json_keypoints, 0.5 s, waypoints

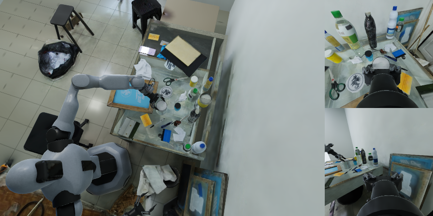R 428 -307 175, 92 31 -25, 31 -95 -3, 90. L 666 297 122, 44 -50 -74, -75 -66 0, 86. Camera 552 -99 1441, 8 28 -96, 96 -28 0
{"right": {"points": [317.7, -343.9, 204.9, 411.0, -254.9, 177.0, 445.0, -359.2, 173.7]}, "left": {"points": [613.4, 357.2, 211.4, 626.1, 262.0, 121.9, 706.4, 331.9, 122.3]}}

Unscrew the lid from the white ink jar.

{"right": {"points": [431.9, -273.0, 118.1, 517.7, -172.8, 118.9, 559.8, -268.7, 85.9]}, "left": {"points": [613.4, 357.2, 211.4, 641.5, 275.4, 121.9, 691.0, 318.5, 122.2]}}
